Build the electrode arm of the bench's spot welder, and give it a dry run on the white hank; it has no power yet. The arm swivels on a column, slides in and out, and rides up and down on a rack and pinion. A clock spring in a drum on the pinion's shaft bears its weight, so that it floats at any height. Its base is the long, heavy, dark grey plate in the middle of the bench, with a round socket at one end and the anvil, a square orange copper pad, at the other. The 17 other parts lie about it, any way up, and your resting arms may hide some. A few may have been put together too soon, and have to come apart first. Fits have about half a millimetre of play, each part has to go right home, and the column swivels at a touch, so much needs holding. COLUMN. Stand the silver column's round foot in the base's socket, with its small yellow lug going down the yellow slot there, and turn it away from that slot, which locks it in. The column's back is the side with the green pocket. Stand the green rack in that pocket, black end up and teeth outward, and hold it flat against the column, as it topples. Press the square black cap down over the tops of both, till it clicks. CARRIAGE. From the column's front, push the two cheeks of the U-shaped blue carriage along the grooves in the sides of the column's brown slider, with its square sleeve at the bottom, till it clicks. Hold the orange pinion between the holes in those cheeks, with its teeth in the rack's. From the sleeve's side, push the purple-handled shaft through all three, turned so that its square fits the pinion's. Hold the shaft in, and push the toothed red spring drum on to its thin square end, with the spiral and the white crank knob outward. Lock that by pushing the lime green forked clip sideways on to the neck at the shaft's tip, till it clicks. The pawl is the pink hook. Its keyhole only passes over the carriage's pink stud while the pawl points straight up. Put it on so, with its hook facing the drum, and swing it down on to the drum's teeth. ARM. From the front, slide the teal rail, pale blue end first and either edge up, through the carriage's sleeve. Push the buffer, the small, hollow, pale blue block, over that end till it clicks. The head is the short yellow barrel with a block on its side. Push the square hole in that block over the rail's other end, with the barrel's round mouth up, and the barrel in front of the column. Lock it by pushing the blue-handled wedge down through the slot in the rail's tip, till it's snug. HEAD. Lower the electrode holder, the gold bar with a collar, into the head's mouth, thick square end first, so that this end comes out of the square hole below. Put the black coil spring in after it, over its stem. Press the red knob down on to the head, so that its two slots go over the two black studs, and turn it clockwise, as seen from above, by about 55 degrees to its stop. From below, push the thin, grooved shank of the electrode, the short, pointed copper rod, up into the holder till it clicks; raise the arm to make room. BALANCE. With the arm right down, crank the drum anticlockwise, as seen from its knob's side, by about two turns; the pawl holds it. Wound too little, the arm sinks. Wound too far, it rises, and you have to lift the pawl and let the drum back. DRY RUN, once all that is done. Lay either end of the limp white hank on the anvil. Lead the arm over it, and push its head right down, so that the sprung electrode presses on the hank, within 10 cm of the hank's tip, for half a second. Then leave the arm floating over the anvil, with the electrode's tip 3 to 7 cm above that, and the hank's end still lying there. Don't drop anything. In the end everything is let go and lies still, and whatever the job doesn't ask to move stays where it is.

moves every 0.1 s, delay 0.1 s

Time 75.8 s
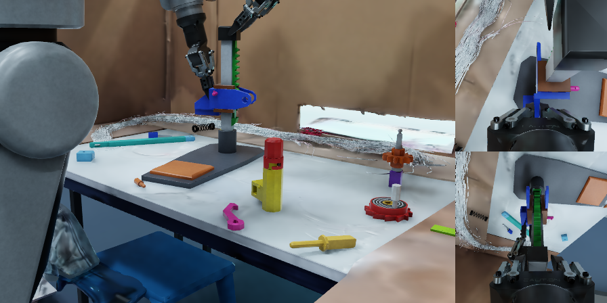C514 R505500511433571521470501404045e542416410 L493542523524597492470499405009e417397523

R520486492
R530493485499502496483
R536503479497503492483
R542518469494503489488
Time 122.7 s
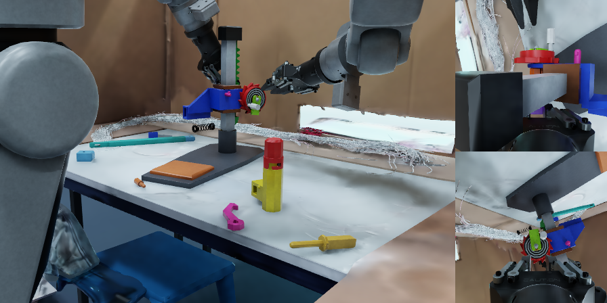C514 R522531499447536577416469456029e548441379 L509540532544586526426551457020e423400522

R479504442474499489512e500461459
R476506440472499488500e497469465
R476504441472499487500
R475505440472499487500
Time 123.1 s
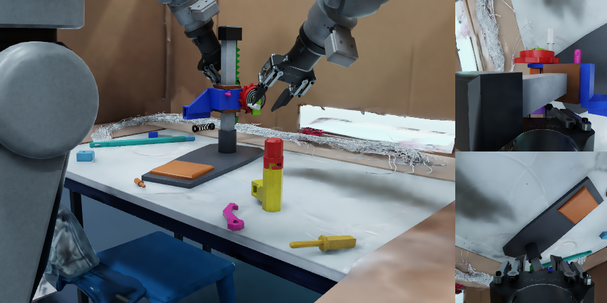C514 R516535471460577550409471472043e548425365 L509540532544586526426551457020e423400522

R477506439472499488500
R477507439472499488500
R479508440472499487500
R478508439471498488500
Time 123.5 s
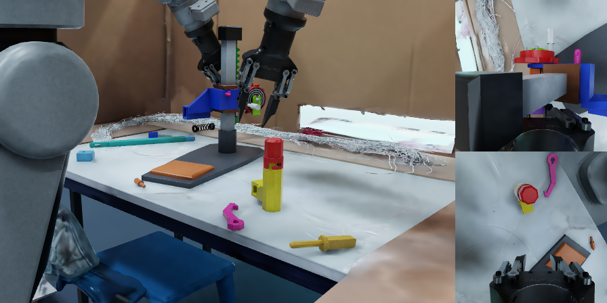C514 R509539449475595518404478484043e548416368 L509540532544586526426551457020e423400522

R484512439470498487500e487450591
R491515440470498485500
R496525448472499486500
R497533457473499488500e466518597
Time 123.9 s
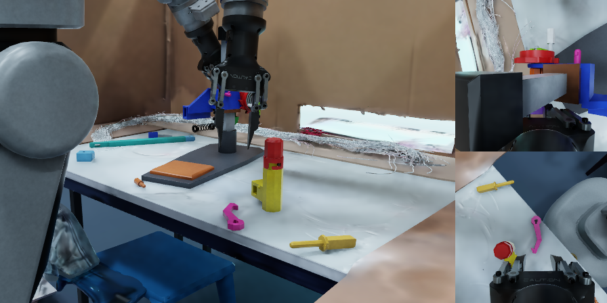C514 R503544426494597476401491490043e542404401 L509540532544586526426551457020e423400522

R502531472480500491500e466520579
R506524486487499493500
R505513494494500496500
R502505499
